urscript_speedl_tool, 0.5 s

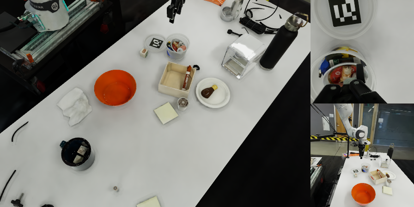R 95 750 827, -2 100 0, 51 1 86, 59. Camera 903, 1 89 46, 100 -1 0

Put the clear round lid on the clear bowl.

speedl(in_tool([0.078, -0.016, 0.156, 0.01, 0.00, 0.15]), a=5)
rq_move(173)
